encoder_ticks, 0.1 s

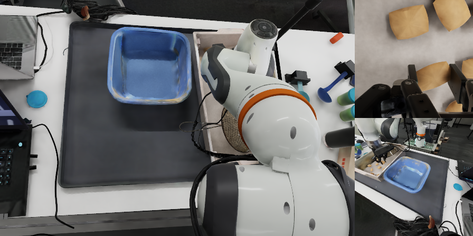R joints 11 35 -24 -105 9 137 82, 632 -143 45, -3 -10 -99, 99 -16 -1, 36. Camera 299 200 855, 23 -16 -96, -3 -99 16
2171,2441,1780,859,2151,3609,2986,36

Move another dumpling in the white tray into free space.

2185,2443,1768,838,2137,3632,3018,35
